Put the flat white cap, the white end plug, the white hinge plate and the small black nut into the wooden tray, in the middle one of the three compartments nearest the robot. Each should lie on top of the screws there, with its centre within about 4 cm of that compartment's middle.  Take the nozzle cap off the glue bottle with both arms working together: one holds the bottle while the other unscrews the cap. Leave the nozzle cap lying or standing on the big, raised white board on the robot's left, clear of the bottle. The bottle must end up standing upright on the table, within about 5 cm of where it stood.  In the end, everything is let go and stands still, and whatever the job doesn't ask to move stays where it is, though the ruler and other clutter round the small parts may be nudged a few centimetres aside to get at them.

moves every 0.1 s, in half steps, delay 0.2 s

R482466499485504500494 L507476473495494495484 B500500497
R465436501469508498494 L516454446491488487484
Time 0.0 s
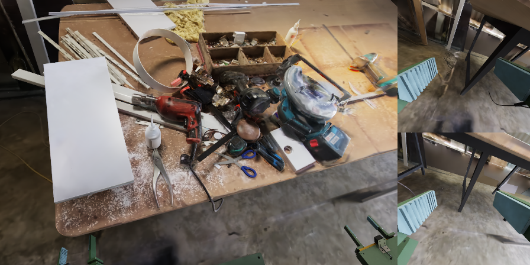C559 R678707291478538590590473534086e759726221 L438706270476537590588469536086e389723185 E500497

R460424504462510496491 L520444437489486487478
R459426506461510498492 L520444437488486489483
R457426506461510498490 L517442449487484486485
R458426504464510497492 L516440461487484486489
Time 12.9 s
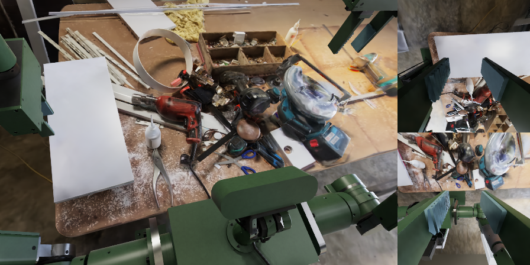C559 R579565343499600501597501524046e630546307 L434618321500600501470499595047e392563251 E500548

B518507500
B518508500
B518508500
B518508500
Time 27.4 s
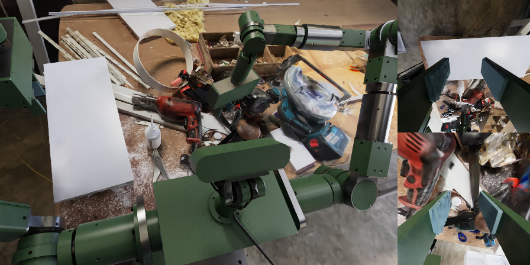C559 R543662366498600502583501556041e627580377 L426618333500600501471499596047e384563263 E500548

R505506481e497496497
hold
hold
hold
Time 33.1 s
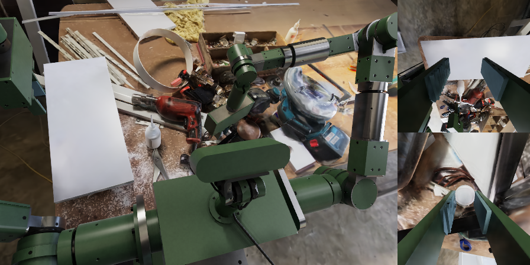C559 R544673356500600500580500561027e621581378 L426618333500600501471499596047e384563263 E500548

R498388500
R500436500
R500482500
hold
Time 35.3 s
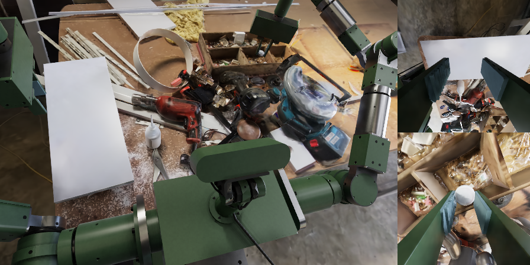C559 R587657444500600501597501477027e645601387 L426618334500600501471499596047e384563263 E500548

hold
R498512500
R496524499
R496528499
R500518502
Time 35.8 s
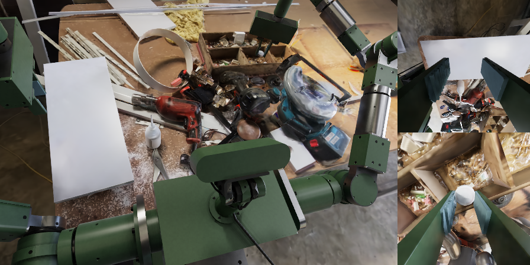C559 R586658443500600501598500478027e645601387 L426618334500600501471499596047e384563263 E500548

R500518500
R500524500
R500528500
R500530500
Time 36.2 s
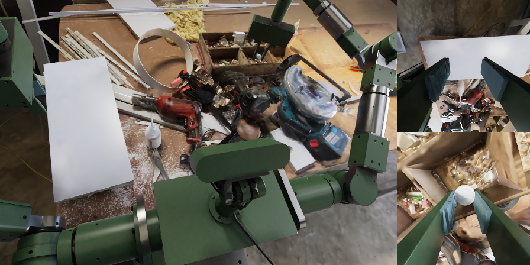C559 R585662443500600501598501478027e646603388 L426618334500600501471499596047e384563263 E500548

R500530500
R502530500
R502528500
R500520500
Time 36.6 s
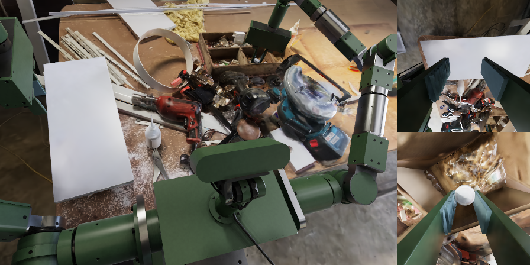C559 R585668444500600501598501478027e647606389 L426618334500600501471499596047e384563263 E500548

R500516500
R500518500
R500512500498502500514
R500504500498502500511
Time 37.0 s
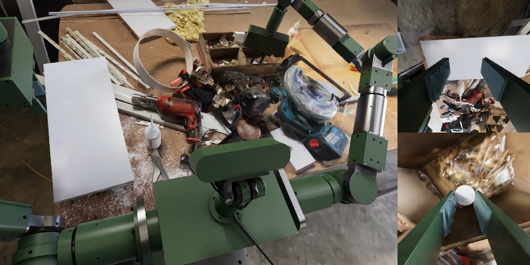C559 R585673444500600501598501478027e648607389 L426618334500600501471499596047e384563263 E500548

R500500500500500500507
hold
hold
hold
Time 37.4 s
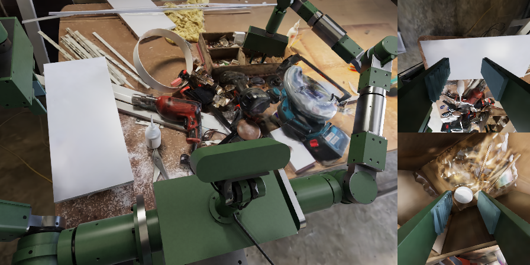C559 R586674444500600501597501477038e648608390 L426618334500600501471499596047e384563263 E500548

R500480500
R500460500
R500428500
R498402500
R498398500501516502494
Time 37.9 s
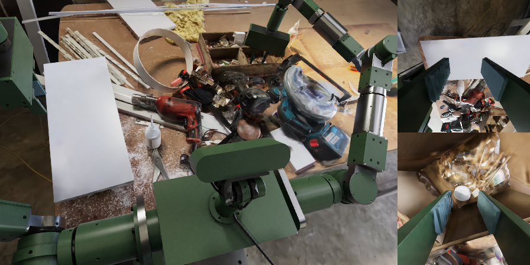C559 R586669444500600500597500477038e647606389 L426618334500600501471499596047e384563263 E500548

R498404500502532500494
R498406500500536500492
R496406499500536500494
R498446500500520500500
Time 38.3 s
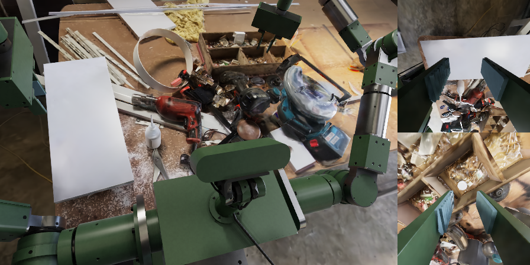C559 R586649444500600500593500462032e642597386 L426618334500600501471499596047e384563263 E500548

R498484500
hold
hold
hold
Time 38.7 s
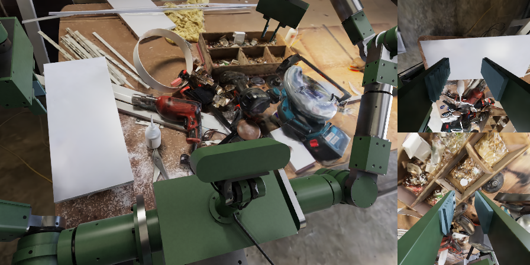C559 R585638444499600501587501451029e637592384 L426618334500600501471499596047e384563263 E500548

R486500499e492498500
R448498493502496500500e466496504
R398500481504492499500e433494506
R348502465504490499500e398494504
R310508445504488499500e370496499
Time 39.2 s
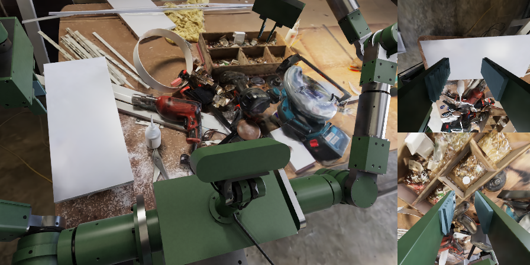C559 R579638442500600501588501452029e631592384 L426618334500600501471499596047e384563264 E500548

R285518421504484499500e351500488
R271528392502482499500e339506475
R269538365502482500500e334514461
R279548343500482500500e340520448
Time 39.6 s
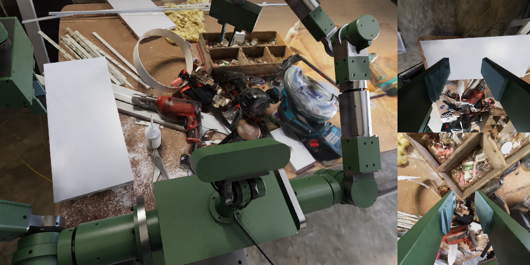C559 R539641429500600504592501460029e605591383 L426618334500600501471499596047e384563264 E500548

R301554328498482500500e346526438
R328558320496482499500e364530432
R359556327494484499500e383530430
R391550348494488499500e407528436
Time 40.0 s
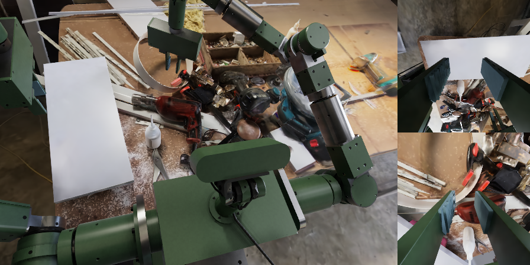C559 R494651397500600504596501472029e573595373 L426618334500600501471499596047e384563263 E500548

R426540383496492499500e436522451
R460524430e464512470
R484508471e488504489
R497502495
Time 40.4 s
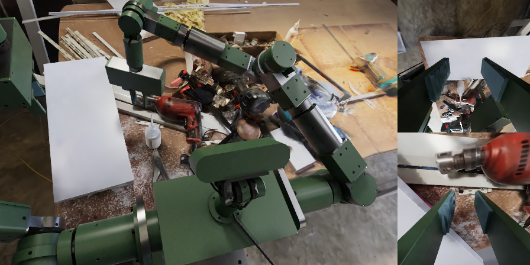C559 R474660368500600501598500480029e555600361 L426618333500600501470499595047e384563263 E500548

hold
hold
hold
R500510500
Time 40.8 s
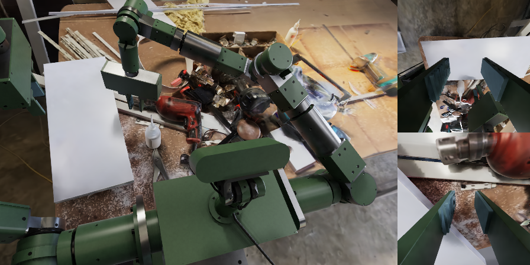C559 R472661366500600501598500480029e553601360 L426618333500600501470499595047e384563262 E500548

R500524500
R498528500
R500528500
R500520500
R500520500
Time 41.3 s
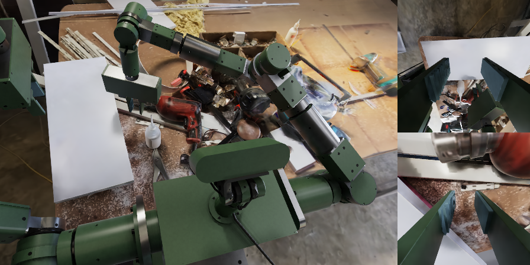C559 R472665366500600500598500480029e554603362 L426618333500600501470499595047e384563262 E500548

R500524500
R500528500
R500528500e502526517
R500530500e502526517
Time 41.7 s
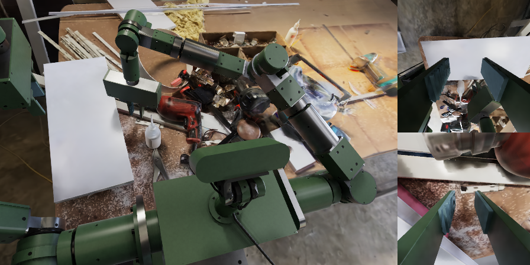C559 R472670366500600500598500480029e554606364 L426618333500600501470499595047e384563262 E500548

R500530500
R500528500
R500522500
R500518500
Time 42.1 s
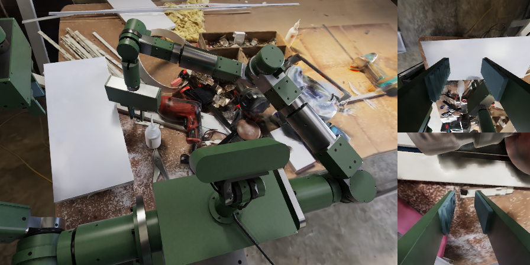C559 R472676366500600500598500480029e554610366 L426618333500600501470499595047e384563262 E500548

R500516500
R500514500
R500512500
R500506500500498500472
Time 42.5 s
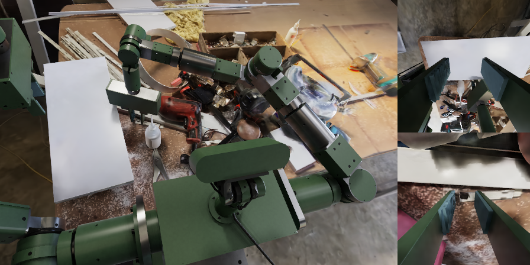C559 R472680366500600500598500480029e554612367 L426618333500600501470499595047e384563262 E500548

R500502500500498500472e500510506
R500500500500500500487e501510504
R500500500500500500490
R500500500500500500490
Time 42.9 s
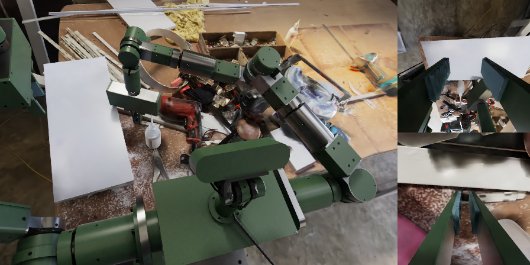C559 R472681366500600501598500481011e554613368 L426618333500600501470499595047e384563262 E500548

R500500500500500500490
R500470500
R500440500
R500410500
R500394500
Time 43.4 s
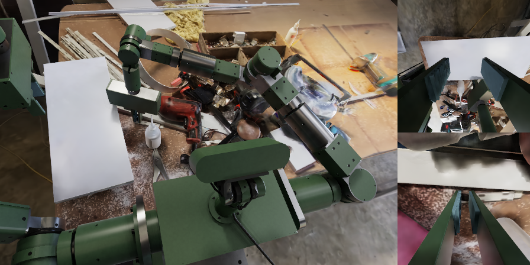C559 R472678367500600500598500480011e554612367 L426618333500600501470499595047e384563262 E500548

R498388500
R499388498
R499434498
R498478500 L500496500
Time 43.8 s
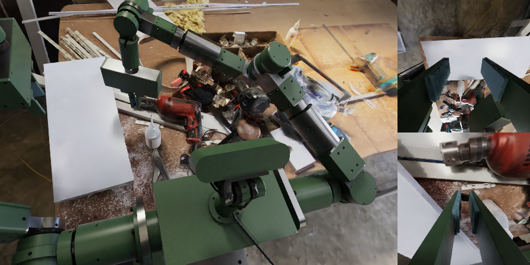C559 R472656367499600500598501480011e553603361 L426619333500600501470499595047e384562263 E500548

Re501504496 Le502508500
L500508500e504516501
Re505502487 L500508500e511522497
Re506504485 L500510498e511530499
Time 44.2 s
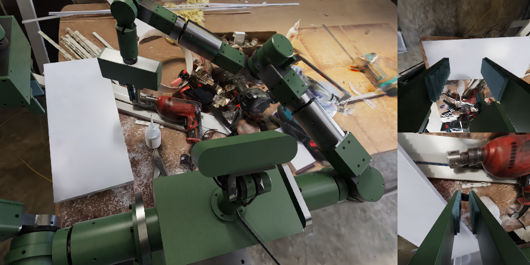C559 R472650367499600501598501480011e552600362 L426617333500600501470499595047e382558263 E500548

Re503512486 L500510498e511532499
Re503516488 L500508500e513530499
Re503514486 L500504500e513530499
Re503512486 Le515530500
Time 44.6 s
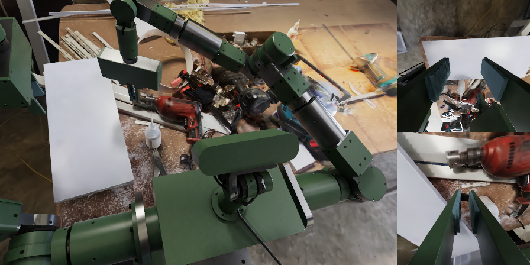C559 R472650367500600501598500480011e552599362 L426618333500600501470499595047e382557263 E500548

R507498512e508498508
R523492547501500502490e527494525
R548486595503500503490e554486549
R580482638505502503490e580482566
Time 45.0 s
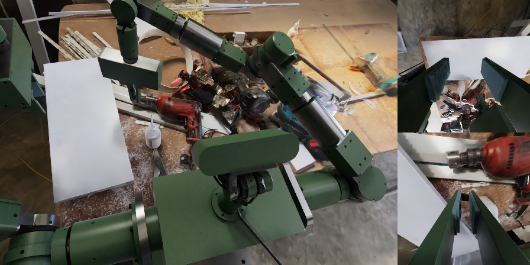C559 R473649368499600501598501481011e554598364 L426618333500600501470499595047e381557263 E500548

R611480664506502501490e606480577
R642482679506504501490e628482580
R672488682506504501490e651484578
R700498677e668488570
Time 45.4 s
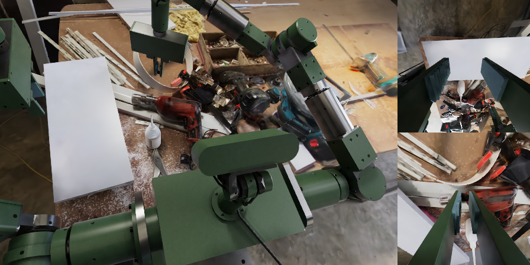C559 R492646397498600504598503481011e571595376 L426618332500600501470499595047e381557263 E500548

R721508660500504498490e674494553
R730518635499506498490e676500537
R729528606497504497490e672506521
R718534576494504499490e661510506
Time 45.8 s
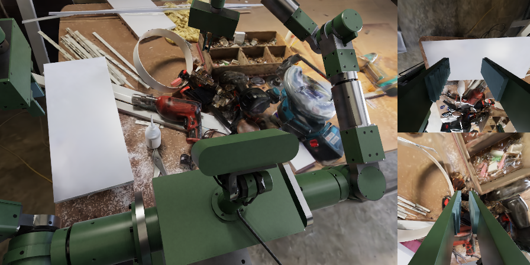C559 R534647432499600506598502480011e605594389 L426618332500600501470499595047e381557263 E500548

R696536550494504500490e642512495
R664534529494502500490e618514489
R620528514494502500490e584512486
R571518506e548506490
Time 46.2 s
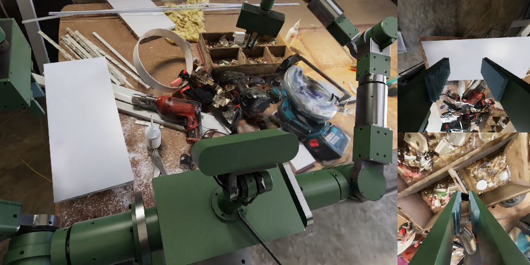C559 R577654447500600502598501479011e636596391 L426618333500600501470499595047e381557263 E500548

R526506502e517502496
R504500501
hold
hold
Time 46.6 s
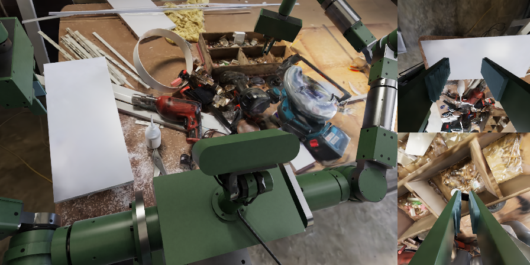C559 R591658447500600500597500477011e648598388 L426618334500600501471499596047e381557264 E500548

hold
R500510500
R500522500
R500528500
R500518500
R500518500
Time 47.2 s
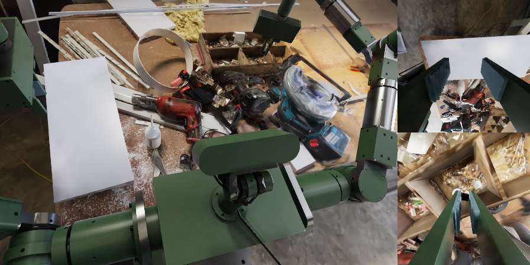C559 R590659447499600501598501478011e648598388 L426618334500600501471499596047e381557264 E500548

R500524500
R502528500
R502528500
R500528500
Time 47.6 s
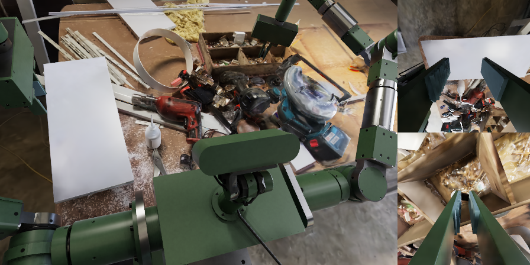C559 R590664447499600501598501478011e649600389 L426618334500600501471499596047e381557264 E500548

R500528500
R502526500
R502522500
R500520498
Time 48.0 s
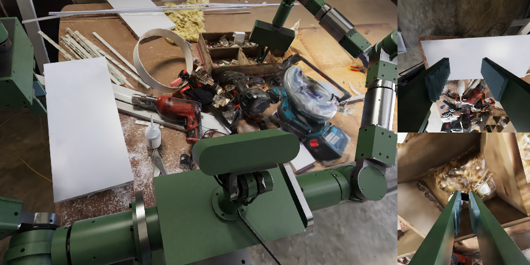C559 R590670448499600501598501478011e650603390 L426618334500600501471499596047e381557264 E500548

R500512498500500500514
R500504500500500500511
hold
hold
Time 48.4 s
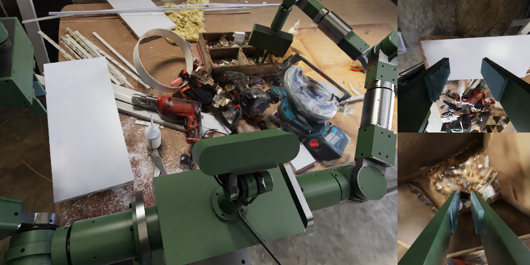C559 R591673447499600501598501478020e651604390 L426618334500600501471499596047e381557264 E500548

hold
hold
R500478500
R500458500
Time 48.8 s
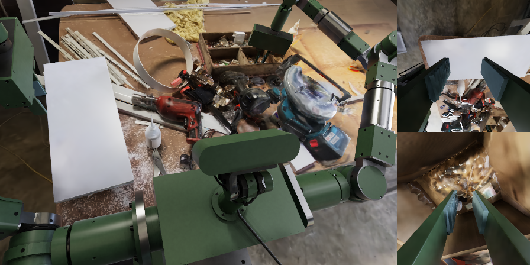C559 R591673447499600501598501478023e651604390 L426618334500600501471499596047e381557264 E500548

R500428500
R500400500
R498408501500484500504
R498426501500468500500
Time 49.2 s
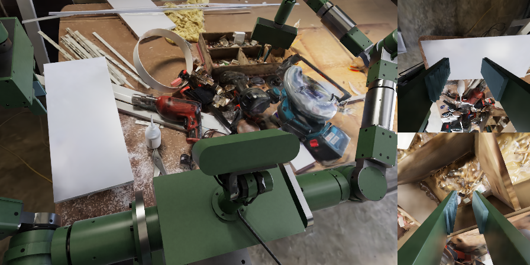C559 R591664448500600500597500477023e649600389 L426618334500600501471499596047e381557264 E500548

R498432500500464500507
R498432500500464500505
R498462500500480500500
R498488500
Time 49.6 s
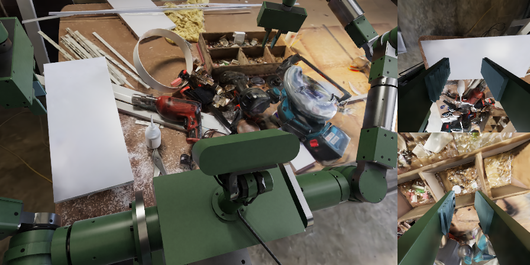C559 R591648448499600500600501500030e645594388 L426618334500600501471499596047e381557264 E500548

hold
hold
hold
R489498495502496500500e498496500
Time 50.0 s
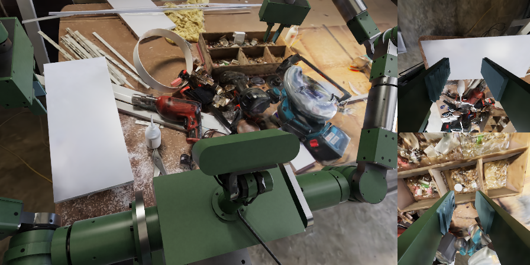C559 R590643448499600501600501506031e643592387 L426618334500600501471499596047e381557264 E500548

R457496483504480501500e492490498
R415496461508460500500e478484497
R378498435512444501500e470476495
R356500405512428503500e463470493
R350508373510418500500e455466489
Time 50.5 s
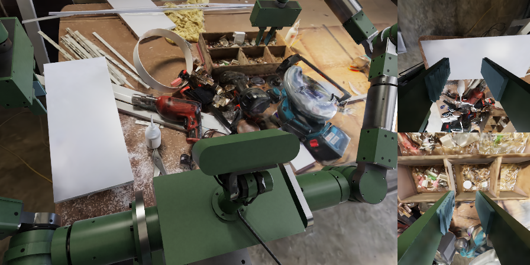C559 R579644442499600504597500525031e640590386 L426618334500600501471499596047e381557264 E500548

R355520343509414498500e448464487
R374534317505410497500e447462483
R405546302501410494500e447462481
R439554297498414491500e448464479
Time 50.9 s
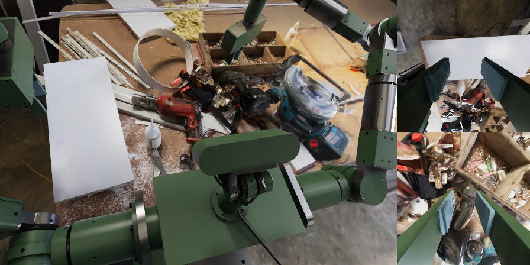C559 R547647413494599509564497577031e631583384 L426618334500600501471499596047e381557264 E500548

R469558307496422491500e452468478
R497556328494432490500e460472480
R516548360494446490500e467476482
R521536398496462493500e477482486
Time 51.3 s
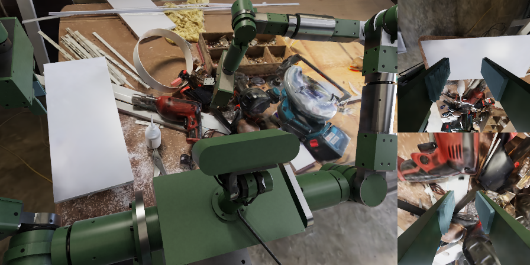C559 R536659372496600504508496600031e621576380 L426618333500600501471499596047e381557264 E500548

R517522440497476495500e486488490
R508506477499490498500e495494497
R501500496
hold
